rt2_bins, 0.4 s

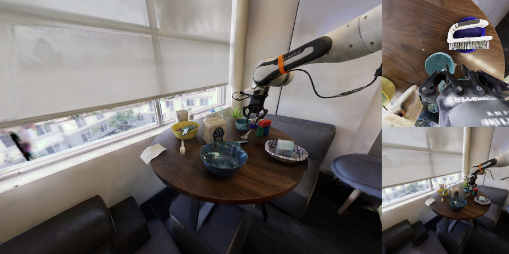R 656 -212 52, 11 8 -99, -88 -45 -13, 44. Camera 372 550 348, 69 -62 -38, -69 -72 -7

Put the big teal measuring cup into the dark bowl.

0 128 128 127 128 128 128 255
